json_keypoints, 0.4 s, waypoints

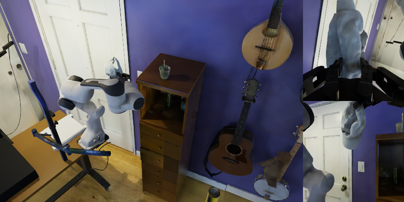R 274 55 97, -93 36 -8, -34 -91 -22, 34. Camera 1174 -675 858, -49 58 -64, 77 64 -1
{"arm": {"points": [385.1, 10.8, 107.5, 283.1, 79.5, 103.4, 264.6, 29.8, 91.5]}}

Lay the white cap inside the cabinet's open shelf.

{"arm": {"points": [477.2, -46.7, 76.9, 391.9, 36.8, 61.1, 379.0, 21.4, 61.9]}}
